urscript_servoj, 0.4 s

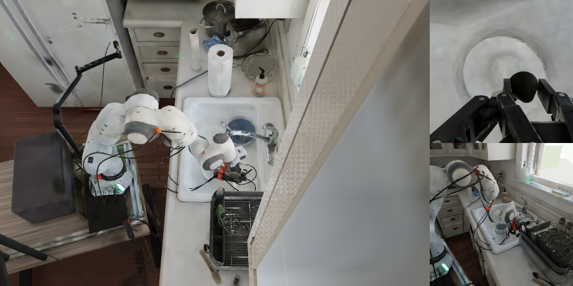R joints -17 31 -2 -124 -35 169 -38, 587 -187 -80, 22 -22 -95, -77 56 -30, 32. Camera 282 -795 1399, 15 49 -86, 96 -29 0
servoj([-0.3051, 0.5338, -0.0289, -2.1629, -0.6081, 2.9454, -0.6588])
rq_move(158)

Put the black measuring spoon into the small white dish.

servoj([-0.2377, 0.6147, -0.0977, -2.0881, -0.6450, 2.9630, -0.5898])
rq_move(254)
